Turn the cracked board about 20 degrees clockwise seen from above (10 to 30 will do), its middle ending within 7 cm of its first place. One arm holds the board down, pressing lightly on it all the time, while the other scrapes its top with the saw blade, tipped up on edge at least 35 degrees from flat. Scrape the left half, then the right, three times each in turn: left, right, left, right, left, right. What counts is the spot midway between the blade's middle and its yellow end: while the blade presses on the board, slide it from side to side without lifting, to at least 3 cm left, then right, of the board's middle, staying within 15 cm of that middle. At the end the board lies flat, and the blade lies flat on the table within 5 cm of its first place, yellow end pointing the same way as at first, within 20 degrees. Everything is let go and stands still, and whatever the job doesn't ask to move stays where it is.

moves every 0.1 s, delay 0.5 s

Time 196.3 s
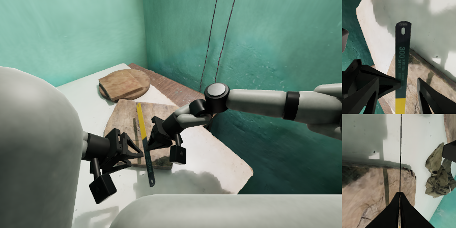C546 R481615320431569479433428482001e588553298 L478604305564574519429567479047e414512243

R498497500
R499498500
hold
hold
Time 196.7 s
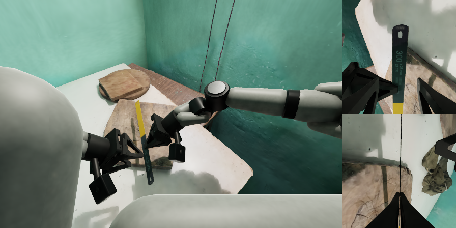C546 R480612320430568479435427482002e588552298 L478604305564575519428566479047e414512243

hold
L503503500
L506506501
L507507501501501499500
L508507500
L506507501
L505506501
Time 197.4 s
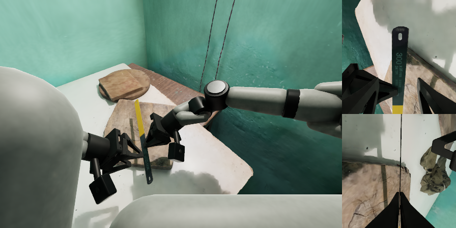C546 R480612320429567480435426482002e588552298 L478604305563575519428566479047e414512243

L503507500500501501500
L503506501
L503505501
L502505501
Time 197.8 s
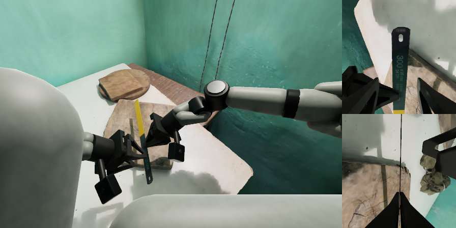C546 R480612320429567480435426482002e588552298 L480606306564574519428567481047e413514245

L502506501501500500500
L502506501
L502505500
L502505501
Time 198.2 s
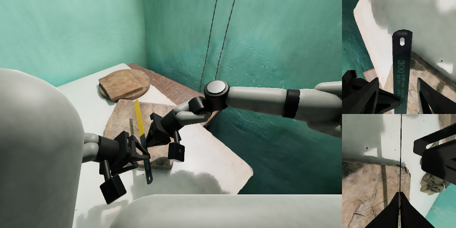C546 R480612320429567480435426482002e588552298 L482608306564575519428567482047e413516246

L502505501
L502506500e504501505
L502505500e504501505
L503498509503502501500
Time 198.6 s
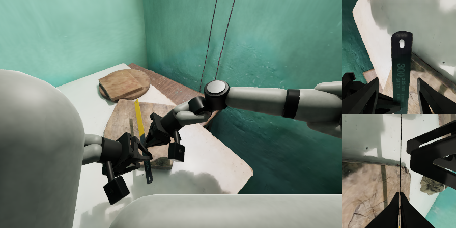C546 R480612320429567480435426482002e588552298 L483610307564574519428567482047e412518248

L504494512504502500500
L502500502501500499460
L500501500500500499460
L500501499500500500467
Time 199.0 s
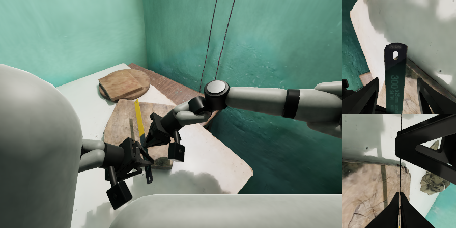C546 R480612320429567480435426482002e588552298 L484614304564575517428566479047e413519249

L501500499500500499479
L501499500500500499479
L500500500500500500479
hold
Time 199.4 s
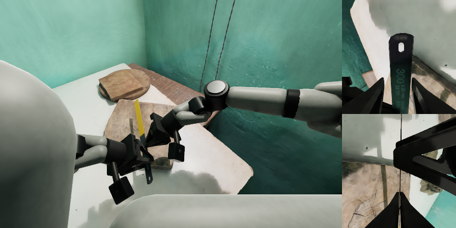C546 R480612320429567480435426482002e588552298 L485612308563575519427566482028e413520250

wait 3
R500500500500499500517
R500500500500499500517
R499499500500500500513
hold
R502501501
R502501501
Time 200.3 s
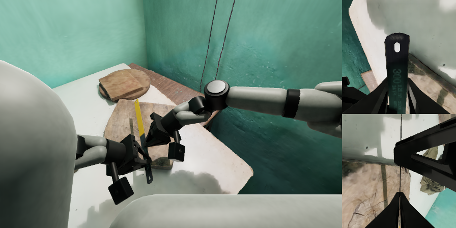C546 R480612321429567480435426482003e588552298 L484613308563575520427566482022e413520250

hold
R513488504500500499507
R525477507500500500507
R531471511501500500510 L488499501499501505490
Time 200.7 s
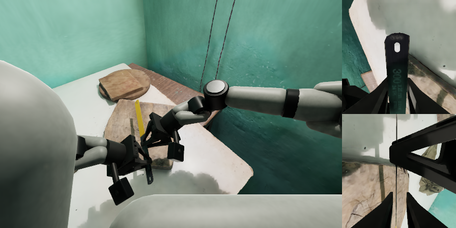C546 R479611320429567479436426481017e588551298 L485613307563575519427566482022e413520250

R530473510500501500506 L476500502497501510490
R522478505 L456501498495502518490
R516483505 L441501495493502523490
R508491501 L437500487492502525490
R502495500 L440499482493502525490
R500497498 L443503477493502525490
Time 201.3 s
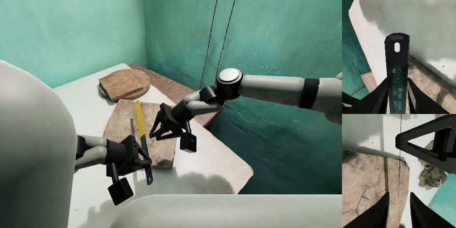C546 R488604323429568480435426481027e592545297 L483613307562577518425564483022e413519249

R499497498 L444507476493503525490
R499497498 L455525479494503520490
R500497498 L466540483495502516490
R500498499 L481543488496500509490
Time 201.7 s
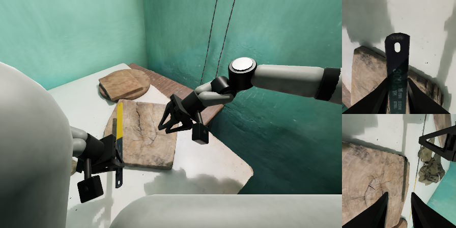C546 R494599325429568480435427482029e596541295 L462614304536593508409536481022e414513245

L497537495498500502490
L501527499
L500521499
L501514498
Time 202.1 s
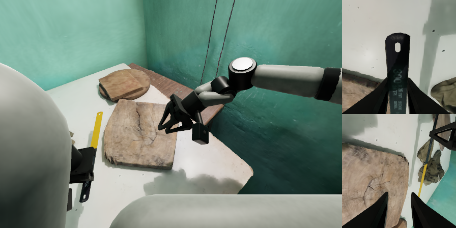C546 R494598325429568480435426482029e596541295 L442620296506600500402505482022e415511241

L501510498
L501505499
L500504500
L500503499
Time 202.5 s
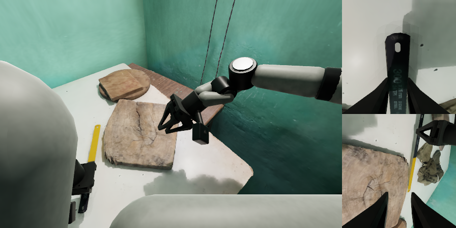C546 R494598325429567480435426482029e596540294 L438634294500600498402499482022e413517247

L500502499
L500501498
hold
hold
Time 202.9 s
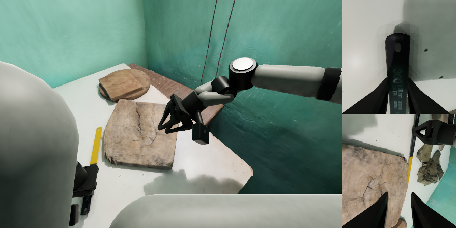C546 R494598325429567480435426482029e596540294 L438637294500600498402500482022e413519249

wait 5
L501500499500500500514
L501499500500500500511
L500499500500500500510
L500498502
L500498502
L500498502
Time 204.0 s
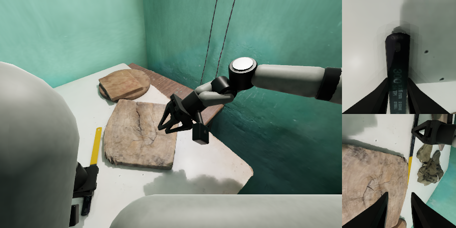C546 R494598325429567480435426482029e596540294 L438637294500600497402500482022e413520249

L499492501
L500485500
L500471500
L498460499
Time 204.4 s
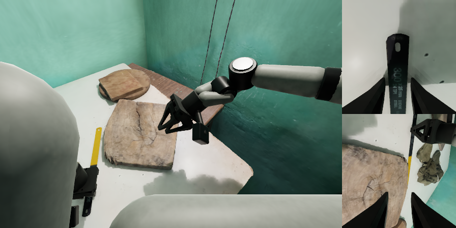C546 R494598325429567480435426482029e596540294 L438638293500600497402500482031e413520249

L495457501
L496459502
L497470499
L497479500
L497489499
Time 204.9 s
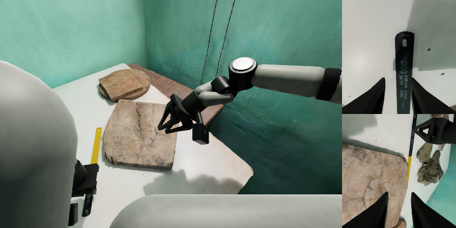C546 R494598325429567480435426482029e596540294 L440631293502600497401502483031e414516246

L498495498
L499498498
L499498498
L499498499
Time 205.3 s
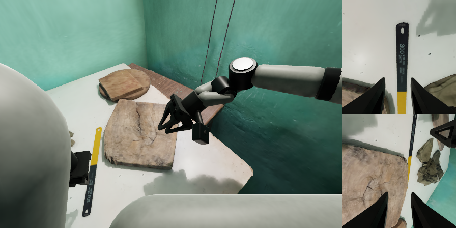C546 R494598325429567480435426482029e596540294 L440617294502600498402501483031e416509239

L499498498
hold
hold
hold
hold
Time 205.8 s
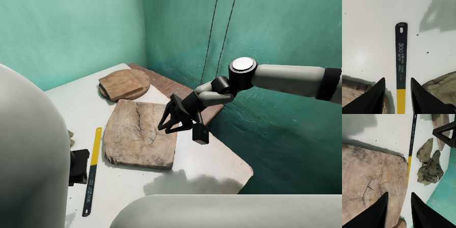C546 R494598325429567480435426482029e596540294 L439616294501600497402501483031e416509238

hold
hold
hold
hold
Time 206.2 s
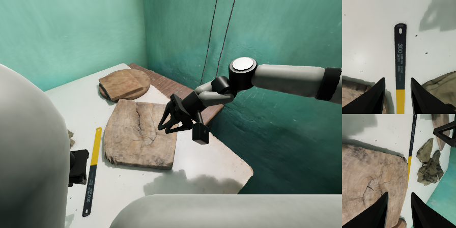C546 R494598325429567480435426482029e596540294 L439616294501600497402500483031e416508238

hold
hold
hold
hold
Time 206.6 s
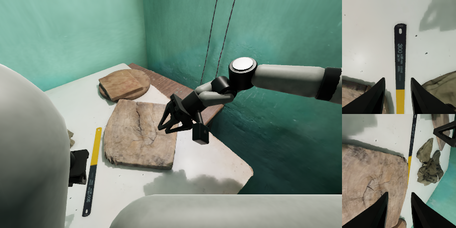C546 R494598325429567480435426482029e596540294 L439616294501600497402500483031e416508238

hold
hold
hold
hold
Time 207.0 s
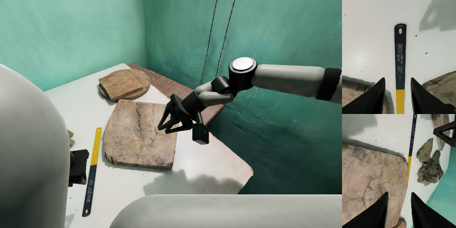C546 R494598325429567480435426482029e596540294 L439616294501600497402500483031e416508238

done
